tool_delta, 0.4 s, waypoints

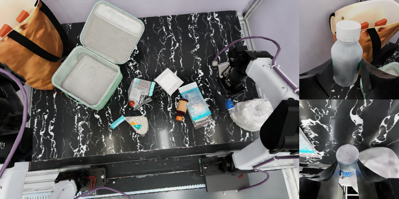R 344 709 165, 5 98 -17, 95 1 32, 28. L -431 416 180, -63 4 78, 78 10 62, 45. Camera 768, 0 97 23, 100 0 0

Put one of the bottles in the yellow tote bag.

R500500500500500500472 L528466544509518490455
